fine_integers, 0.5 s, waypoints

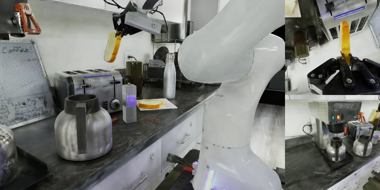R 482 -196 348, 77 -23 -59, 46 84 28, 12. Camera -99 511 313, 54 -81 -23, -83 -55 0
48167,-19593,34763,6985,20917,438,1225

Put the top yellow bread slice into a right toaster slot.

57314,-19000,33142,4399,21831,-1431,26
